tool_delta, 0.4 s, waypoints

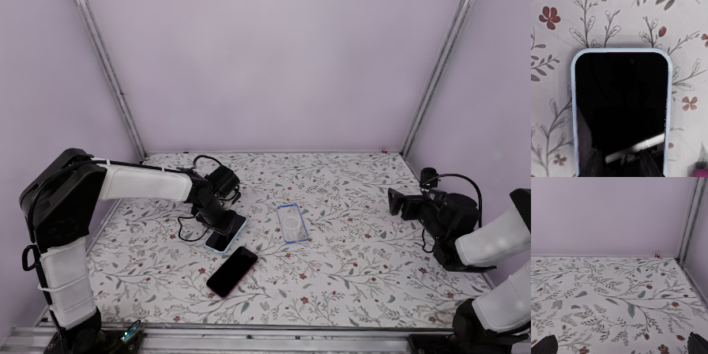R 408 519 543, -6 12 99, 100 1 6, 94. L -135 618 492, 13 95 27, 90 0 -44, 31. Camera 651, -1 65 76, 100 2 0

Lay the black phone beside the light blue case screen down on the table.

R500500500 L502501499500501500499
